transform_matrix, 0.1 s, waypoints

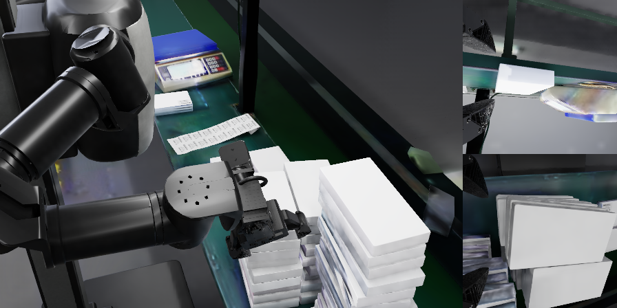R 248 -386 227, 38 39 -84, 93 -17 34, 92. L 78 550 34, 90 38 -23, 21 8 97, 63. Camera -41 -1039 926, 25 79 -57, 95 -30 0
right matrix: 0.010 0.926 0.378 0.248 0.904 -0.170 0.393 -0.386 0.428 0.338 -0.838 0.227; gripper: 0.092
left matrix: -0.388 0.213 0.897 0.078 0.922 0.083 0.379 0.550 0.006 0.974 -0.228 0.034; gripper: 0.063

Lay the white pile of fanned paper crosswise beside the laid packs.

right matrix: 0.013 0.927 0.374 0.248 0.908 -0.167 0.383 -0.387 0.418 0.335 -0.844 0.227
left matrix: -0.411 0.179 0.894 0.084 0.912 0.075 0.404 0.552 0.006 0.981 -0.194 0.028; gripper: 0.062
